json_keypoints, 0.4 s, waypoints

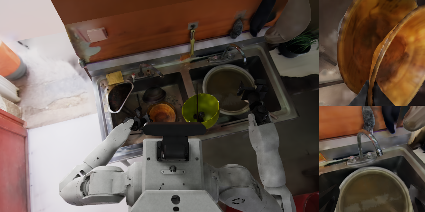R 498 -429 465, 93 -7 -37, -8 -100 -1, 89. L 394 82 103, 28 -56 -78, 27 -73 62, 4. Camera -10 51 1558, 33 -1 -94, 0 -100 1
{"right": {"points": [386.6, -420.5, 509.6, 501.9, -374.1, 465.7, 493.4, -483.1, 464.4]}, "left": {"points": [359.9, 149.1, 197.0, 396.9, 73.6, 110.7, 390.5, 91.0, 96.0]}}

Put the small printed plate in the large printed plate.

{"right": {"points": [386.6, -420.6, 509.8, 501.9, -374.3, 465.8, 493.4, -483.3, 464.7]}, "left": {"points": [361.8, 145.8, 188.6, 398.3, 70.2, 102.3, 391.1, 83.8, 89.6]}}
